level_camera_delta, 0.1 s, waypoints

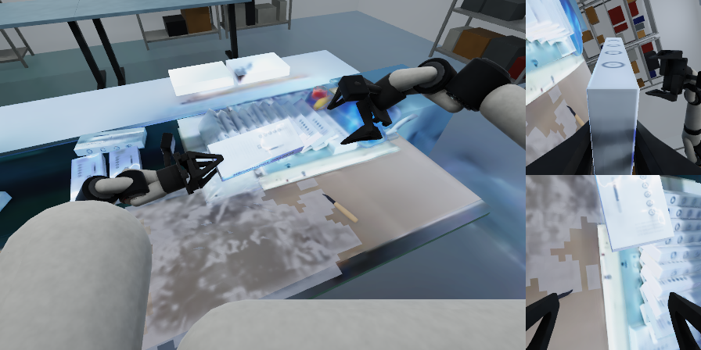R 169 338 486, -62 76 19, -23 -41 88, 89. L -107 417 446, 88 -3 47, 14 -93 -34, 29. Base. Camera 591, 0 72 69, 100 1 0

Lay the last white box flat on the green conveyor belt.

R518500504499499501501 L460495495497488498486 B500500500
